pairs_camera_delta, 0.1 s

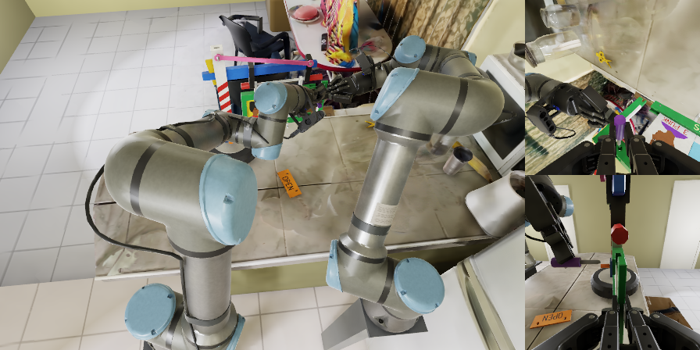R 212 -279 1074, -95 28 13, -16 -81 56, 9. L 176 -237 985, 53 -15 84, -69 50 52, 14. Camera 945, -3 -56 -83

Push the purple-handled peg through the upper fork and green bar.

R: position x=-1 y=-1 z=-1 rotation rx=+0.2 ry=+0.0 rz=-0.1 grip=-9 | L: position x=-1 y=+1 z=+2 rotation rx=-0.1 ry=-0.1 rz=+0.0 grip=-14
